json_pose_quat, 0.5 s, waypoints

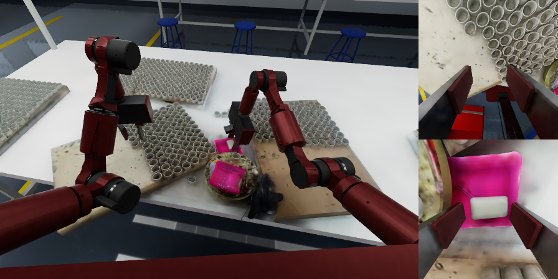R 632 -130 53, -1 16 -99, 99 11 1, 60. L 567 229 181, 1 0 -100, 0 -100 0, 45. Base. Head -3 48. Camera 94 -3 673, 67 -3 -74, -5 -100 0
{"right": {"position": [0.632, -0.130, 0.053], "rotation": [0.057, -0.664, -0.743, -0.057], "gripper": 0.060}, "left": {"position": [0.567, 0.229, 0.181], "rotation": [0.002, 1.000, 0.000, 0.003], "gripper": 0.045}, "base": [0.000, 0.000, 0.000], "head": [-0.052, 0.838]}

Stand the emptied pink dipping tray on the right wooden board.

{"right": {"position": [0.573, -0.113, 0.124], "rotation": [-0.029, -0.758, -0.646, -0.089], "gripper": 0.025}, "left": {"rotation": [0.001, 1.000, -0.001, 0.004], "gripper": 0.044}, "head": [-0.051, 0.836]}
